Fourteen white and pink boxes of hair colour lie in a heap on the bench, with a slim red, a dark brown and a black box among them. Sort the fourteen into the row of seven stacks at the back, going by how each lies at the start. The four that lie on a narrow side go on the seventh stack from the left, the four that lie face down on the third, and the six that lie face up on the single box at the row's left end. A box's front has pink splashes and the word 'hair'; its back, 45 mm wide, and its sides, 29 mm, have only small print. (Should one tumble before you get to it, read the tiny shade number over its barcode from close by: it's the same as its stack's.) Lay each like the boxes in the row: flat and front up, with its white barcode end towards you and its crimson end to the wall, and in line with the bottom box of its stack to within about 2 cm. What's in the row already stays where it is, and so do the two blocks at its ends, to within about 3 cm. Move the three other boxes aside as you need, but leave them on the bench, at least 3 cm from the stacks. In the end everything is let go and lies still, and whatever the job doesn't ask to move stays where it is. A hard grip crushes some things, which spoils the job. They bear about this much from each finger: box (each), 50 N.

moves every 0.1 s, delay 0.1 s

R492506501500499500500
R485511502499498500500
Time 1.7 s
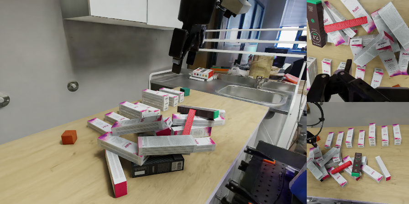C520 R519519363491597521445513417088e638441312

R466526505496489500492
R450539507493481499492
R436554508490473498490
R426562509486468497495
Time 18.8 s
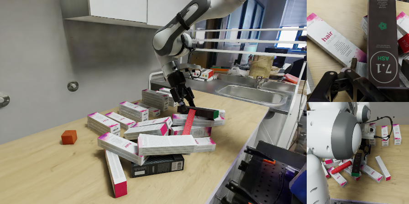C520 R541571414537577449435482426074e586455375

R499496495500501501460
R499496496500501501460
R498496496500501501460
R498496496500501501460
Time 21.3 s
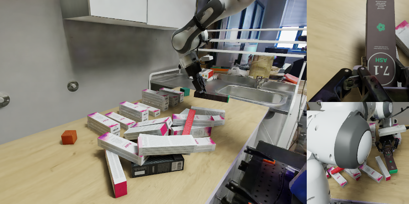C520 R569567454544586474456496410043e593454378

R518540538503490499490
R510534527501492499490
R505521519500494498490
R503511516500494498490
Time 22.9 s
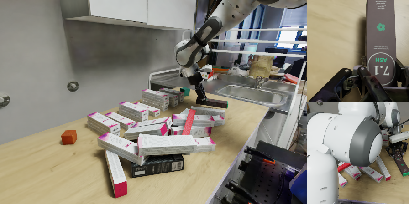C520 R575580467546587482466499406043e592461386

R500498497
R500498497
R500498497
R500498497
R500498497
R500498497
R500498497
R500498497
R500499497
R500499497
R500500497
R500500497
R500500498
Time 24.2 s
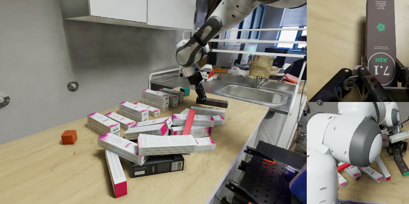C520 R575580467547587482466499406043e592461386

R501500498
hold
hold
hold
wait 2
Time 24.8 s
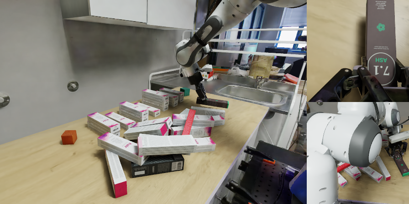C520 R575579466547587482466499406043e592460386

hold
R499506503500500498490
R498511505500499497490
R498517506500498496490
R498522507500498496490
R498524508500499496490
R498524510501499497490
R497520512
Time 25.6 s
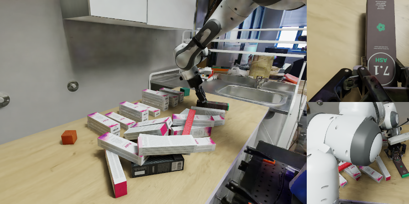C520 R575583465549585481467498406043e591462387

R497516514503499499490
R496511514503499499490
R496508514
R497507514502500499521
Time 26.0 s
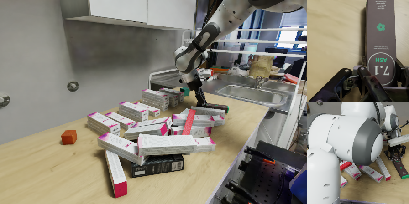C520 R575586464549585481467497406043e590463388

R497507513502500499521
R497507513502500499521
R498507511502500499514
R499506508501500499505
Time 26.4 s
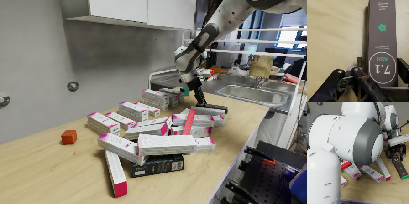C520 R575587466549585481467499406061e590464389

R499504505
R499502503
hold
R500498499
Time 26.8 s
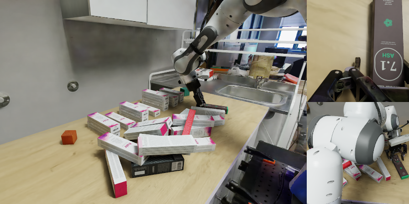C520 R575589468550585482467499406064e589466390

R501498498
R501498498
R501498498
R499491498
R496484499
R491468499
R486453498500499500500
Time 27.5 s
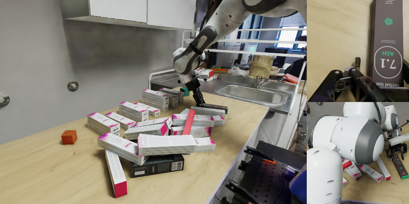C520 R574587469550585483467500406064e589466390

R479445478499492502500
R473444458498485505500
R469451432497470509500
R470458412497459513500
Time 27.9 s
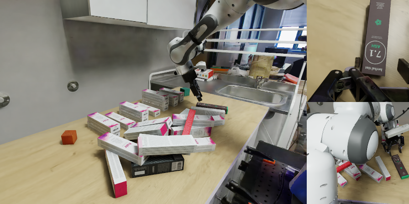C520 R566574466549586487474500403064e590460383

R473466400497450516493
R478470393498445517493
R483474391499443517493
R485477390499442518500
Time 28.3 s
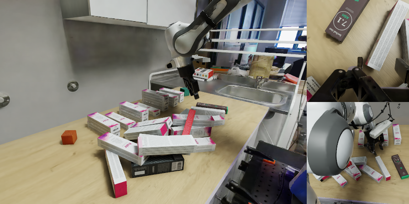C520 R551565443537593505521497402056e598444362

R485480390499443518500
R483482392498444519500
R484484399499448518500
R484487406499451517500
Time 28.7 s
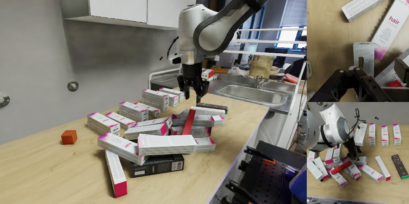C520 R541559413513598518571503430054e613436337

R486492418500462514500
R487496429500472511500
R491503449500483508500
R494509465499490505500
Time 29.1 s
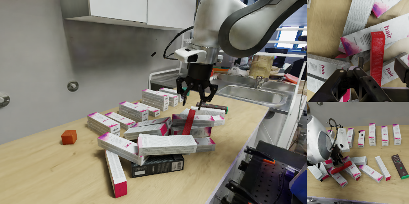C520 R534557389495598519591512461054e628437324

R499509482499495504500
R501507491499497503500
R502504495
R502502496
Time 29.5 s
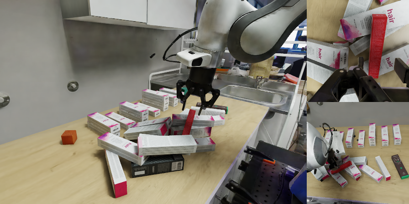C520 R533558383491598518593515466054e631438322

R502502496
R502502496
R503501497
R503500498
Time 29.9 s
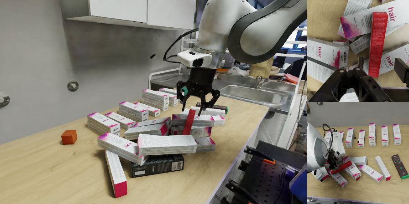C520 R533559383490598517593515466054e631438322

R503498500
R502498501
R502498502
R501499502
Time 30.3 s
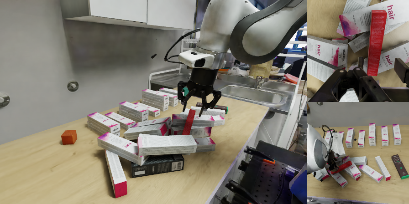C520 R533559382489598517593516467054e632438322

R501500502
hold
hold
hold
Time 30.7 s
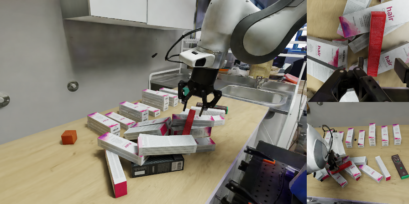C520 R534559382489598518593517467054e632438321

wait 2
R498508502499500498500
R496515504498501496500
R495523506497501495500
R492528508497501496500
R490529509498500497500
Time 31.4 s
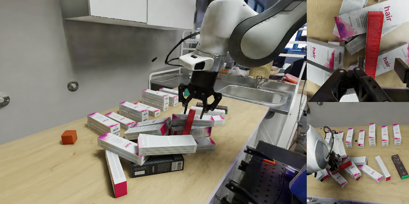C520 R535562382491598516593514466054e629437323

R489529509
R490526509
R491524509
R492517508
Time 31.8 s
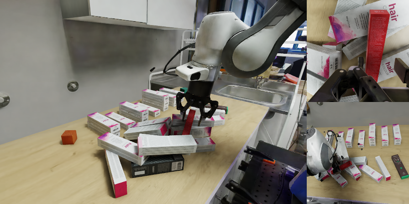C520 R534570383493599514593512466054e621436328

R492513507
R492507506501501499460
R492504505502501499460
R493502504502501499460
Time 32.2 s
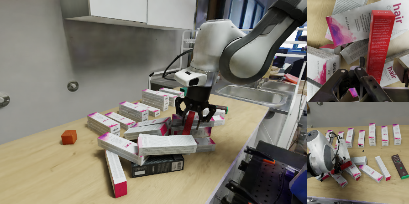C520 R534573384493599514594511466046e617436331

R493501504502501499460
R494501504501501499467
R494501504501501499475
R495501504501501500477
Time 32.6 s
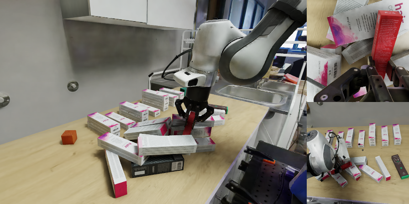C520 R533574385493599515594511466023e617436331

R497501503500501500477
R499502502500501500477
R500501501
hold
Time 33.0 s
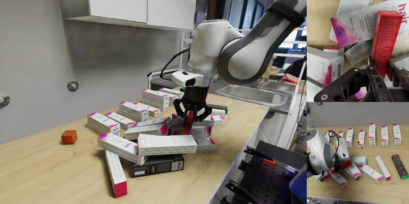C520 R532574385494599515593511466022e615436332

hold
hold
R501494500
R501487500
R500468497
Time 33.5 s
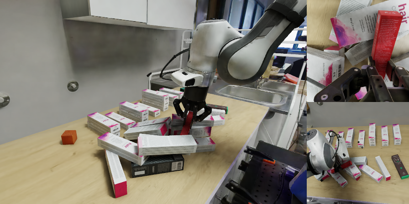C520 R531573386493599515593512465022e616436332

R499449493499500500490
R491429474496503501490
R484415454492505502490
R475425429489506504490
